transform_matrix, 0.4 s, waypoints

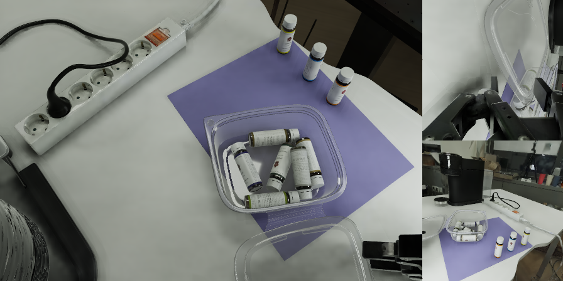R 532 234 39, 53 -69 -50, 30 -40 87, 47. Camera 756 163 555, -30 -34 -89, -75 66 0
matrix: 0.795 0.299 0.527 0.532 0.606 -0.398 -0.689 0.234 0.004 0.867 -0.498 0.039; gripper: 0.047

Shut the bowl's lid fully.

matrix: 0.799 0.303 0.520 0.549 0.602 -0.402 -0.690 0.225 0.000 0.864 -0.503 0.037
